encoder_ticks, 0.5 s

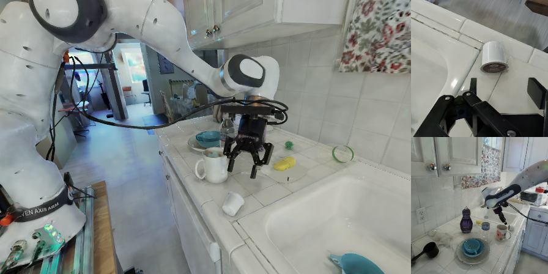R joints -13 31 -8 -92 -20 97 -34, 503 -291 85, -51 -24 -83, -37 93 -4, 67. Camera 217 -602 377, 46 80 -38, 85 -52 -7
1901,2401,1955,1007,1818,3149,1661,67

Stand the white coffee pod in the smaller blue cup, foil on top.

1895,2436,1957,1044,1823,3124,1635,66
